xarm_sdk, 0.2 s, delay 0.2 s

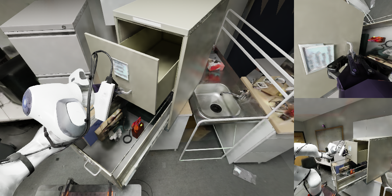R 465 -211 537, 66 -50 -56, -47 30 -83, 12. Camera 8 -340 1006, 66 1 -75, 0 -100 0
arm.set_servo_cartesian([464.9, -211.5, 537.5, -123.8, -2.3, -125.9])
arm.set_gripper_position(115)

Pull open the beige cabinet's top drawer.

arm.set_servo_cartesian([422.7, -185.6, 534.6, -124.1, -2.1, -126.5])
arm.set_gripper_position(1)
